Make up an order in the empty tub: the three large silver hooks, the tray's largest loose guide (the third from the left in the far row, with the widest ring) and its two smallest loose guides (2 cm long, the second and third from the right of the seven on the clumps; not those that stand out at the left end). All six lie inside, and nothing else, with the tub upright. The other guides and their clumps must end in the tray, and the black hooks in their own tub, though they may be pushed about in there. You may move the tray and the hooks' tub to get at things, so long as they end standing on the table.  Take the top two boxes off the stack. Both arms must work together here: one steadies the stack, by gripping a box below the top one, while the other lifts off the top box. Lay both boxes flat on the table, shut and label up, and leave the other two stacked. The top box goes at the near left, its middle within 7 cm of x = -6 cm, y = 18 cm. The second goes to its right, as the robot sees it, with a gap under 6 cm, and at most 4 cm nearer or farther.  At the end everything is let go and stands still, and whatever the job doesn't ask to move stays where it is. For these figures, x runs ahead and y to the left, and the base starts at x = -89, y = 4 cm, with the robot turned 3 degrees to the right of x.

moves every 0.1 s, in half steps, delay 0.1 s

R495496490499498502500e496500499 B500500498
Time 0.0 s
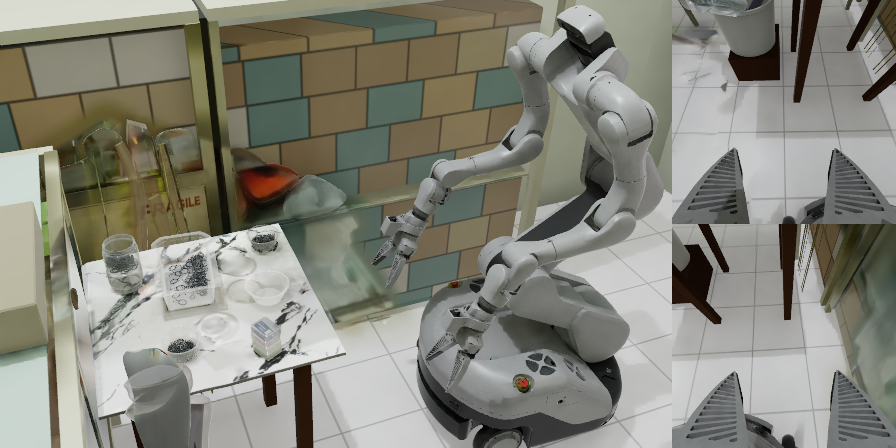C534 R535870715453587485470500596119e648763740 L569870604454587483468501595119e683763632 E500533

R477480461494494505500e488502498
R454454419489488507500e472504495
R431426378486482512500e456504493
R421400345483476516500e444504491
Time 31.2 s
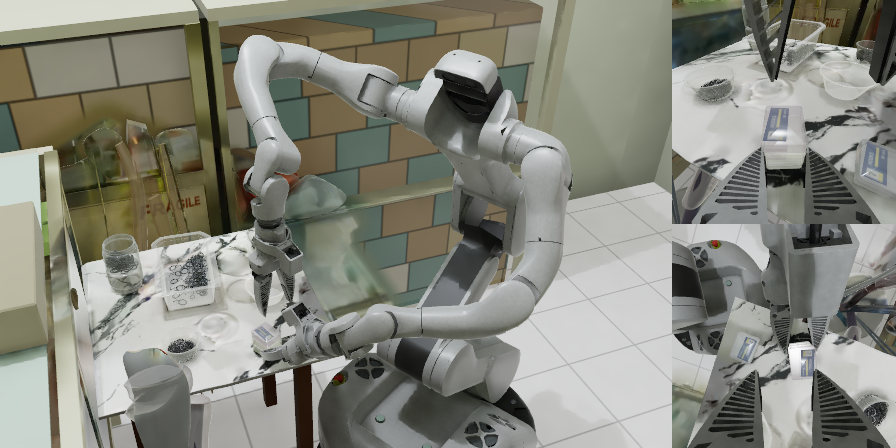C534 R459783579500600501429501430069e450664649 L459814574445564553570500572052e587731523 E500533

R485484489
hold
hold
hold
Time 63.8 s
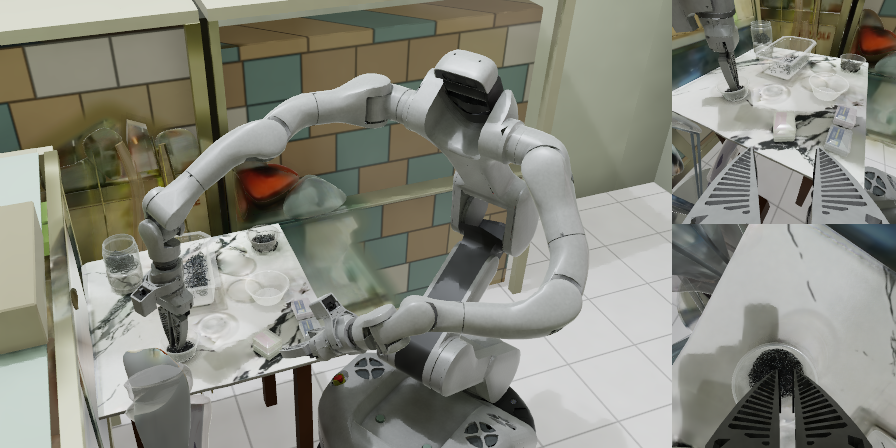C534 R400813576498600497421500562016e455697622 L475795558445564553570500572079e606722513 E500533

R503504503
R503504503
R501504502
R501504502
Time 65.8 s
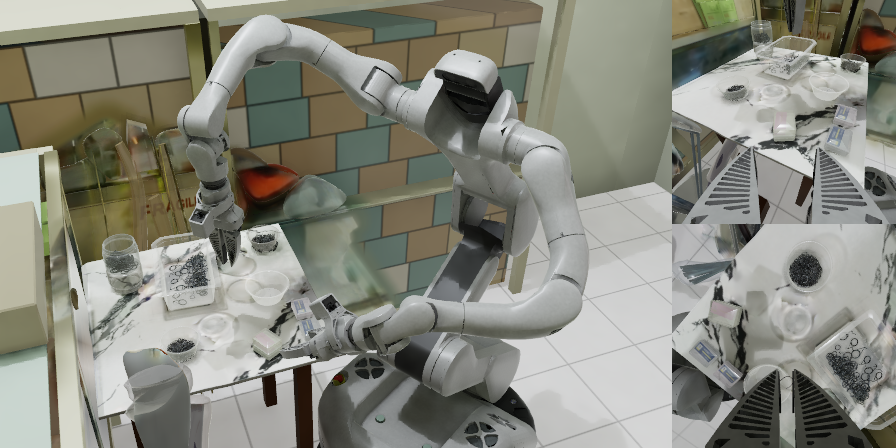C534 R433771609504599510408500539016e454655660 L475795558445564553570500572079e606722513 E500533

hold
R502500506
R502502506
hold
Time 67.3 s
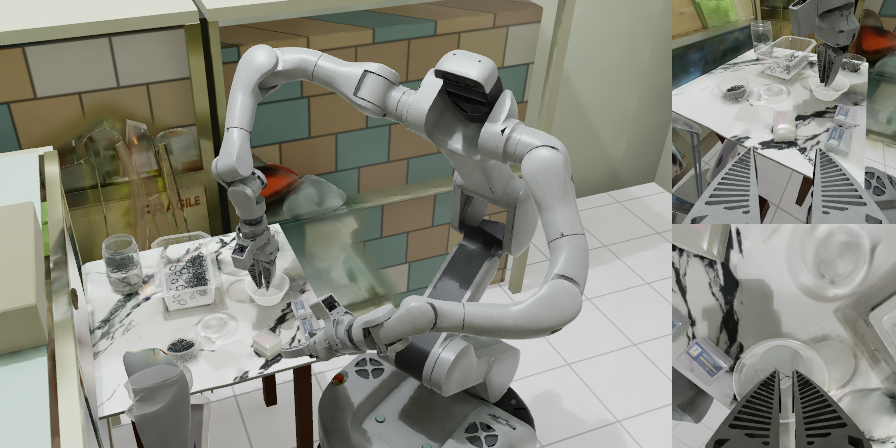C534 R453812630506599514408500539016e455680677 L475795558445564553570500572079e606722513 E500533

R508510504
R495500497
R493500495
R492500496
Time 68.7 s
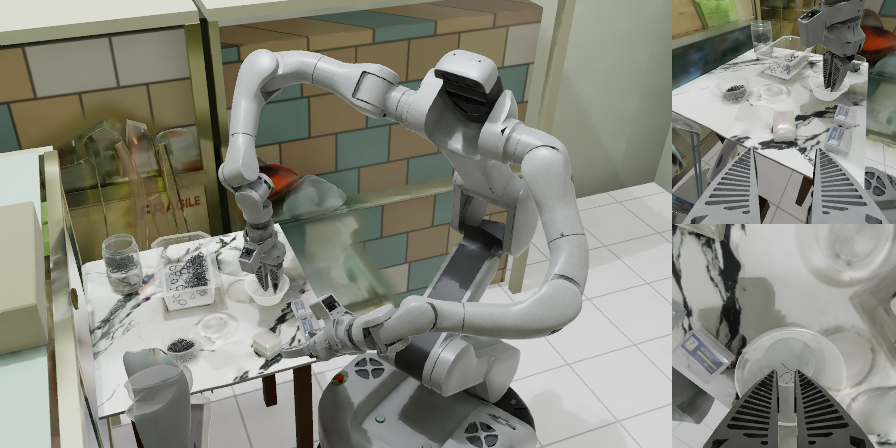C534 R454814630506599514408500540028e456683680 L475795558445564553570500572079e606722513 E500533

R494436490496500501500
R476428468494500502500
R455436446491500502500
R443440441493500504493
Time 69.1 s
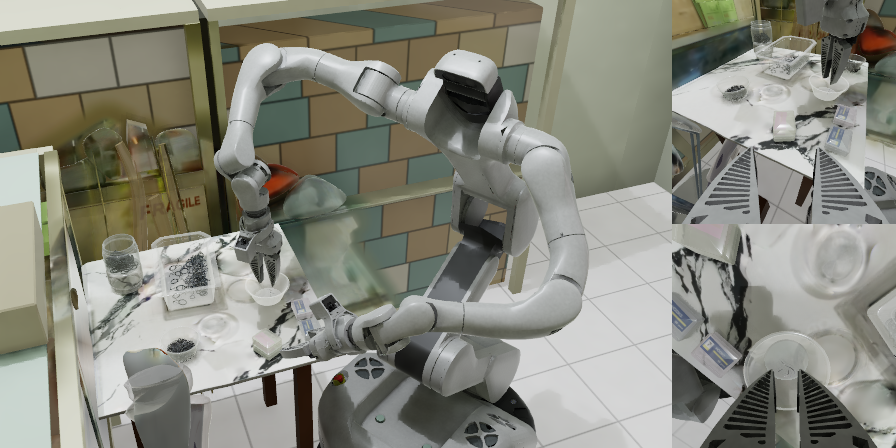C534 R449801624505599510408501540029e457680680 L475795558445564553570500572079e606722513 E500533

R444442448494498505493
R446442448495498504495
R445442447494500502500e485450458
R445444450494500502500
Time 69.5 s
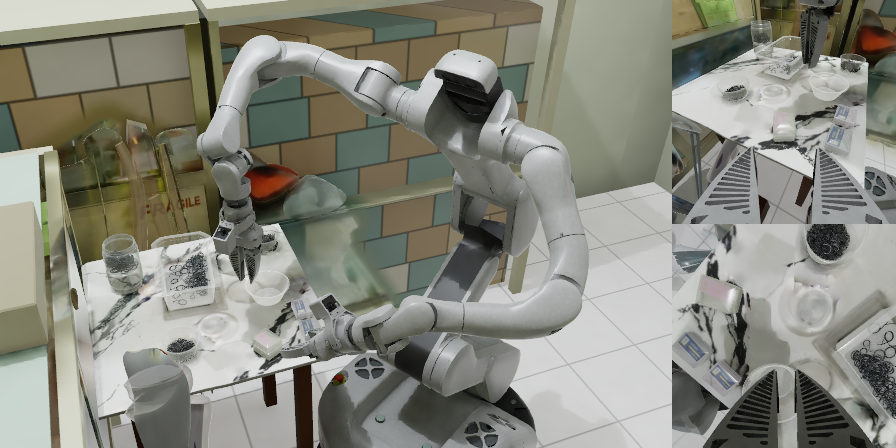C534 R437789611503600504408501540022e454672672 L475795558445564553570500572079e606722513 E500533

R439442449494498505500
R442442447495498504500
R446446451497500503500e495454447
R468470474e499464467
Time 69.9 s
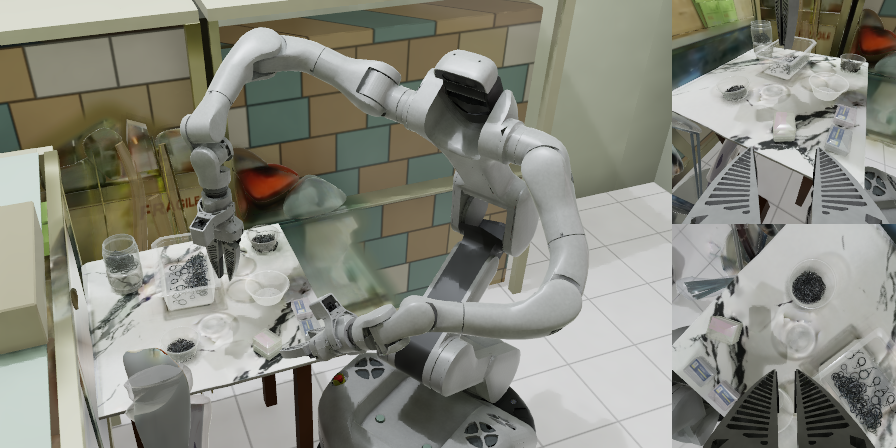C534 R427778600501600500408501539022e453666665 L475795558445564553570500572079e606722513 E500533

R484488493
hold
R500502503
R501502504
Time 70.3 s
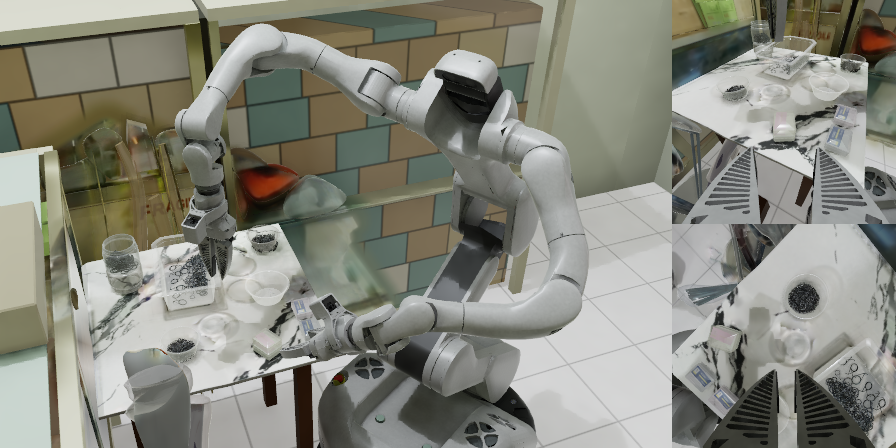C534 R426777599500600500408500539022e452663663 L475795558445564553570500572079e606722513 E500533

R501502504
hold
hold
R494504499e499500496
R481514495502504499500e496502480
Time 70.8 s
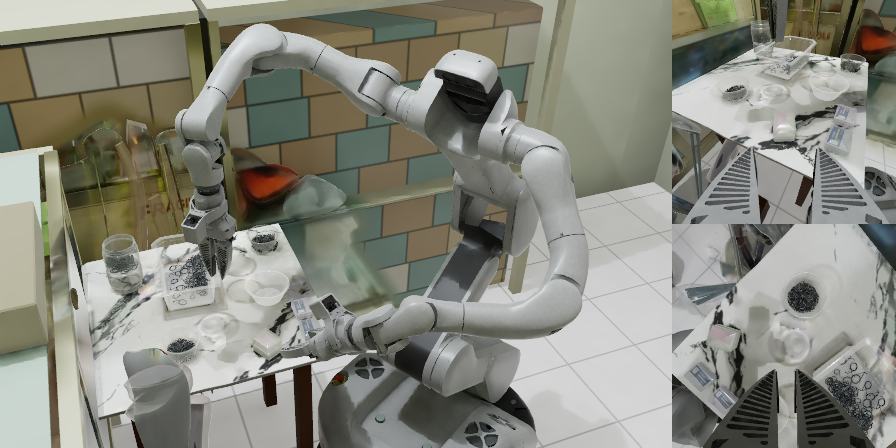C534 R425777599500600500408500539022e452663661 L475795558445564553570500572079e606722513 E500533

R460530492503508500500e492504460
R443546485506508501500e488510439
R435558479506508501500e489520421
R436564464e489532412
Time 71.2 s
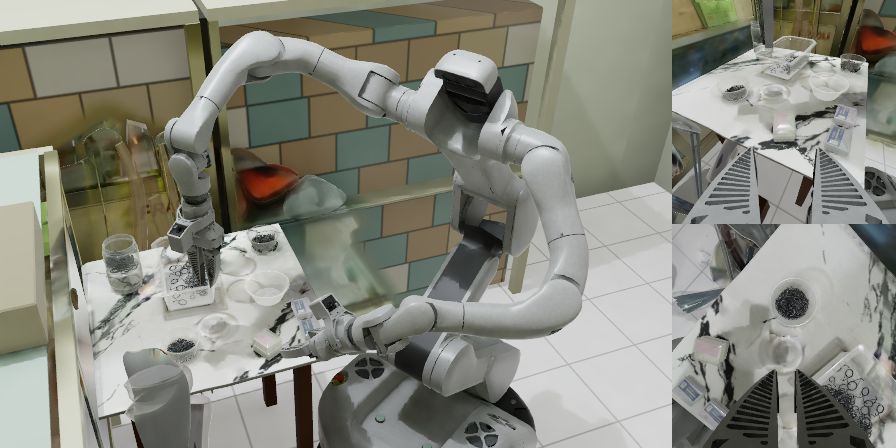C534 R415784596501600501411500545022e451665651 L475795558445564553570500572079e606722513 E500533

R439570452e494544409
R453572443501496502500e500554409
R469570438500490503500e505558418
R485564442498488501500e508556431
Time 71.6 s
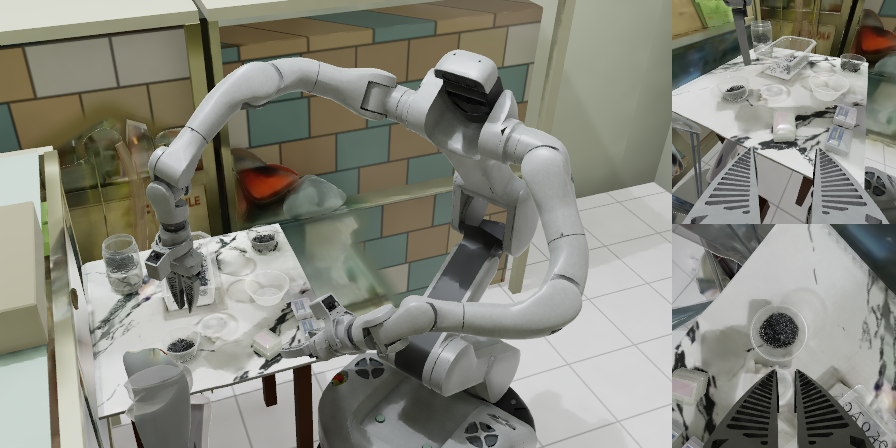C534 R404796585499600501410499544022e450673635 L475795558445564553570500572079e606722513 E500533

R497552450499490498500e509550445
R503534469500494497500e509536464
R504518489e503516485
R502508499
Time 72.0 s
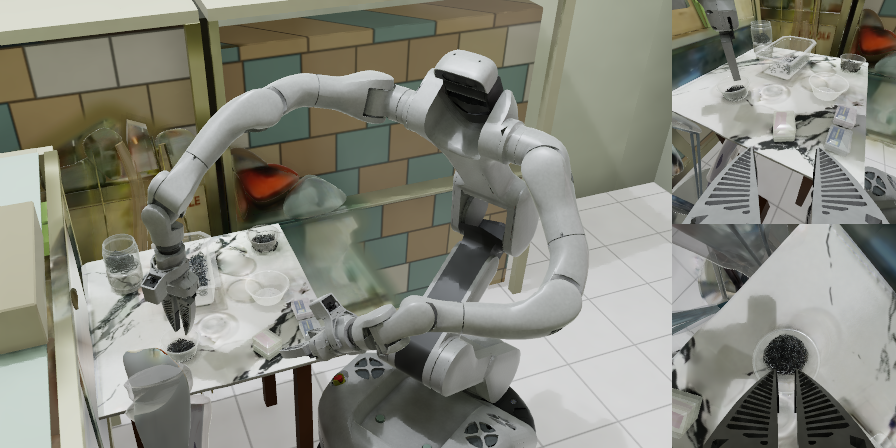C534 R404803577500600500408500539022e452680627 L475795558445564553570500572079e606722513 E500533

R501504502
hold
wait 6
R500518500e500508497
R499550498e504530489
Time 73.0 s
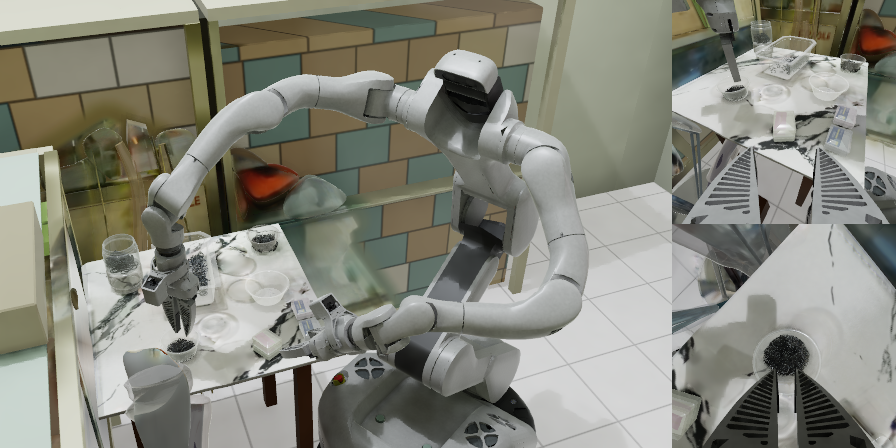C534 R404805578500600500408500539022e452682626 L475795558445564553570500572079e606722513 E500533

R499558496e504538486
R502536499e502522493
R502512499
hold
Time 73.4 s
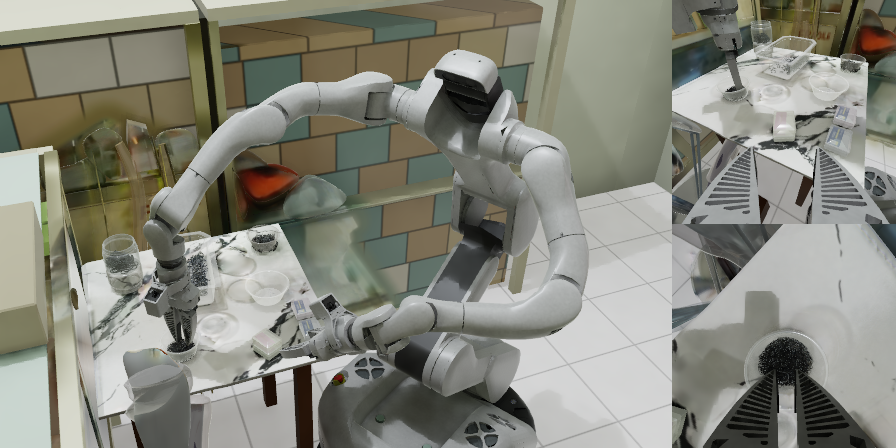C534 R404812577500600500408500539022e453687624 L475795558445564553570500572079e606722513 E500533

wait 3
R502504499e500498503
R503512500e500504503
R501514502e500506503
R500508500e500504503
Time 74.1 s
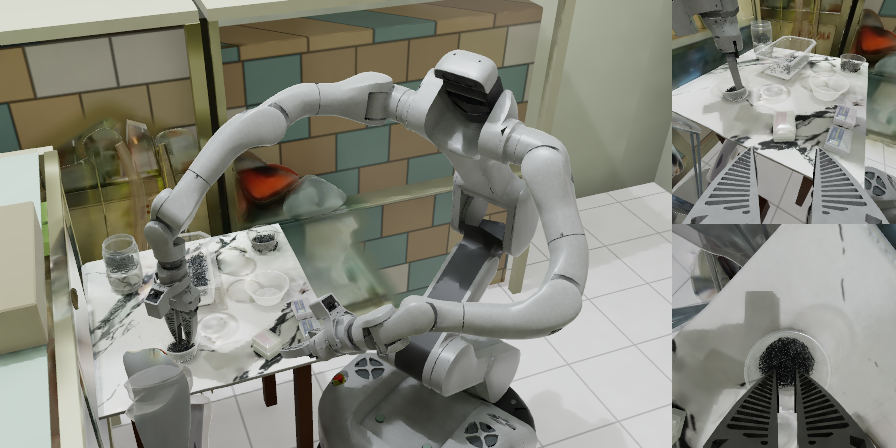C534 R404813578501600500408500539022e453687624 L475795558445564553570500572079e606722513 E500533

R499504498
R499504498
R502504499
R503504500
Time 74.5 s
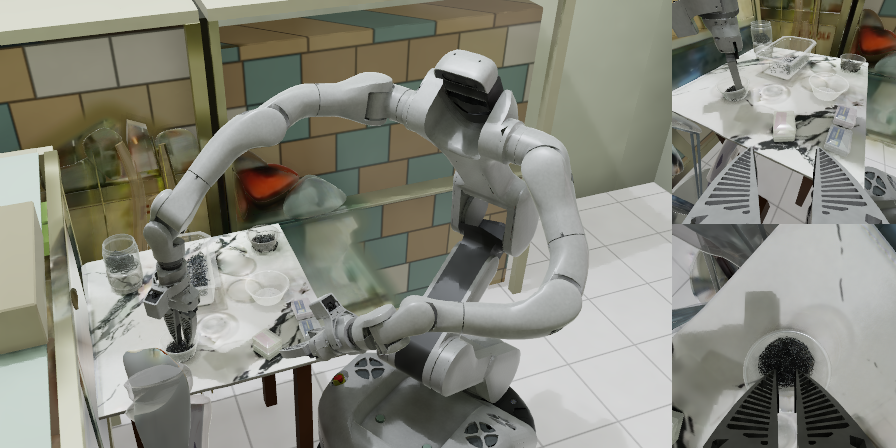C534 R404813578500600500408500540022e453687624 L475795558445564553570500572079e606722513 E500533

R503504500
R503504500
R503504500
R503504500
R503504500500498500495
R503504500500498500495
R504504499500500500495
R504504499500500500495
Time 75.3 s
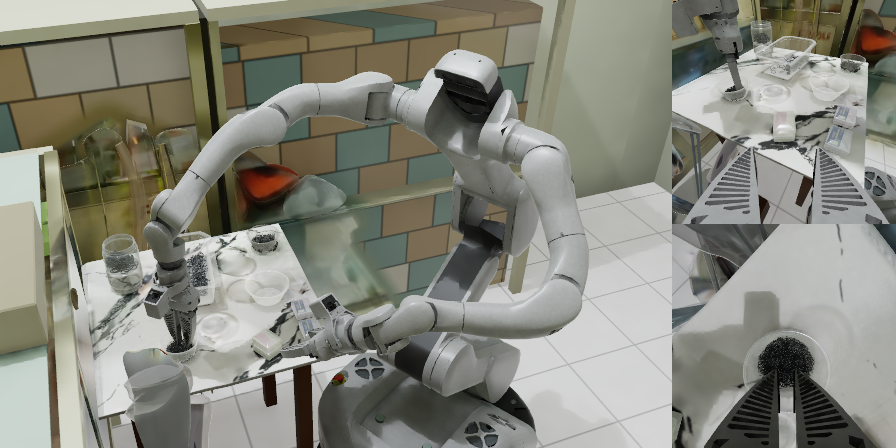C534 R404813578500600500408500539018e453687624 L475795558445564553570500572079e606722513 E500533

R504500499500500500495
R504500499500500500495
R504500499500500500495
R502500499500500500495
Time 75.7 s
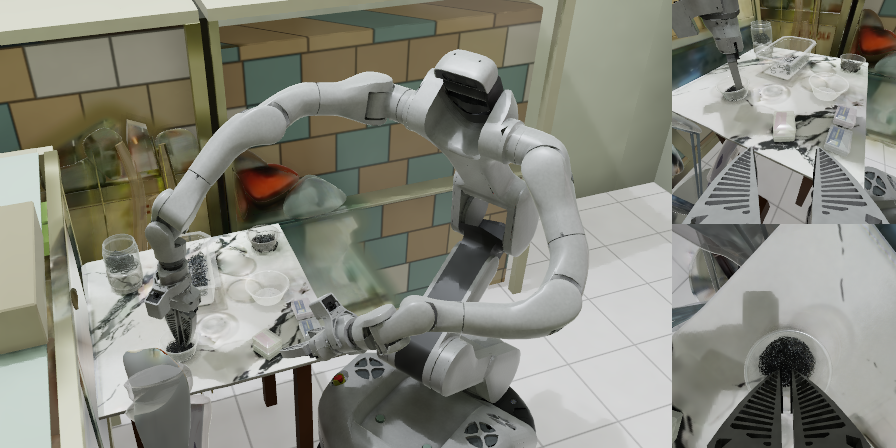C534 R404813578499600500408499539010e453687624 L475795558445564553570500572079e606722513 E500533

R502500499499500498495
R502500499499500498495
R500500497500500500495
R499500498500500500509
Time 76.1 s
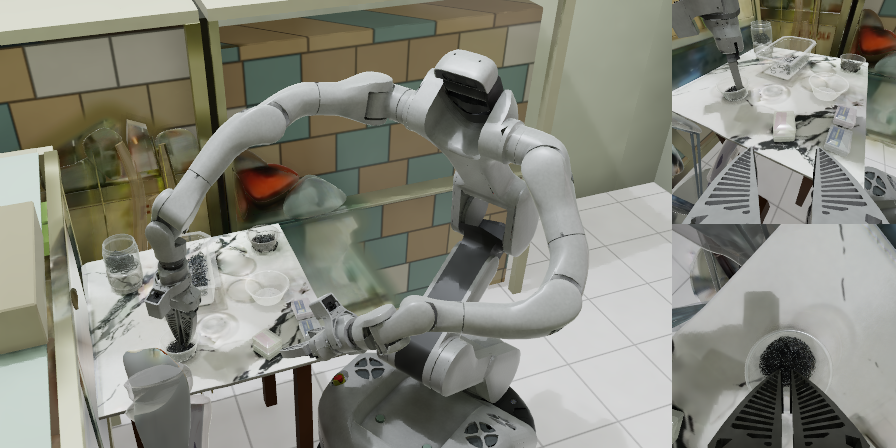C534 R404813578500600500408500539010e453686624 L475795558445564553570500572079e606722513 E500533

hold
hold
hold
R502492499
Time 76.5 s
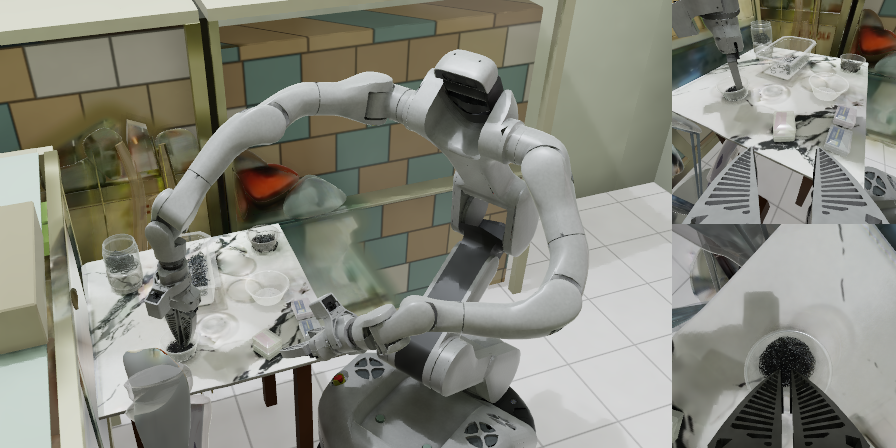C534 R404813578500600500408500539010e453686624 L475795558445564553570500572079e606722513 E500533

R502486499
R503456503500502500500
R504430507500504500500
R526424528500506500500
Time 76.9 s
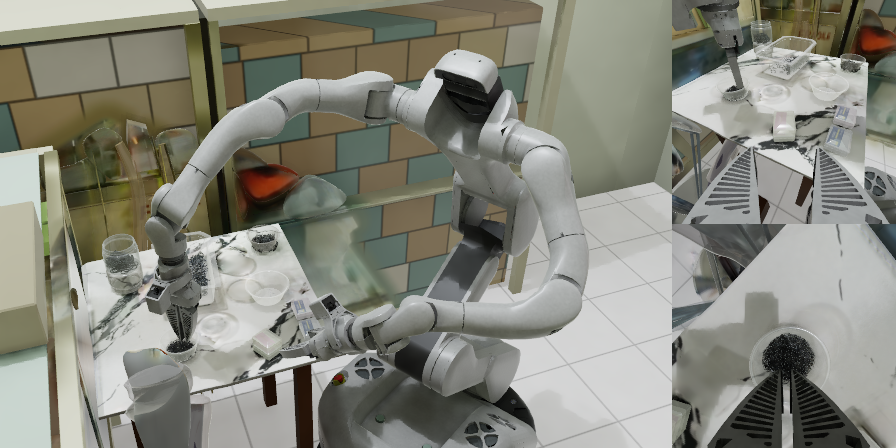C534 R406805579500600500408500540010e451679630 L475795558445564553570500572079e606722513 E500533

R545430551e484426594
R555430563500506500500e489436611
R556430560497506500500
R559432558496506498500
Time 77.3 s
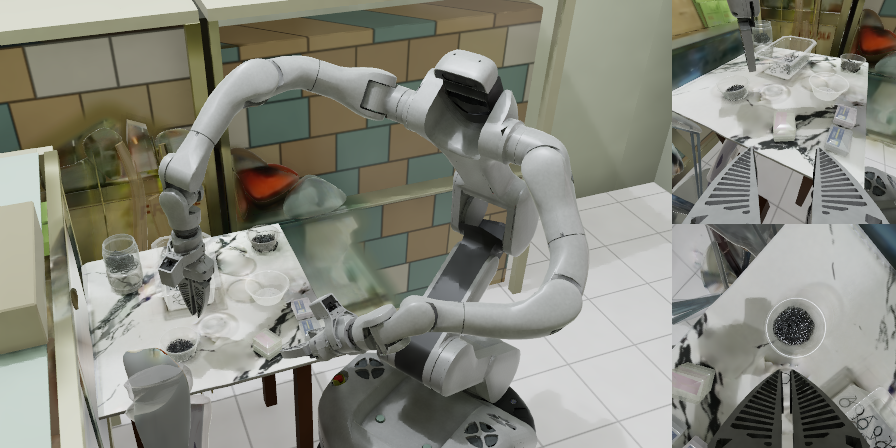C534 R416793589499600501409499542010e450668644 L475795558445564553570500572079e606722513 E500533

R557432559497506500500
R556432558
R557432556497504500500
R559432555497506500500e525496599
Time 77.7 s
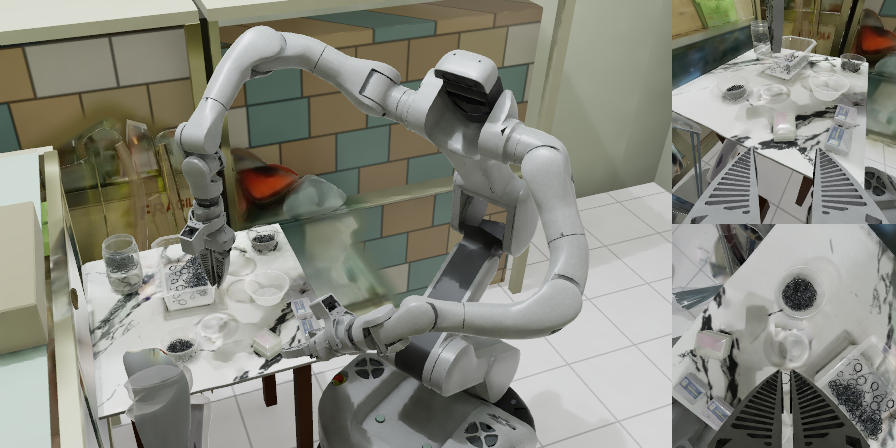C534 R427781603500600501411499546010e453661663 L475795558445564553570500572079e606722513 E500533

R558430551e528508596
R537458529
R511482501
hold
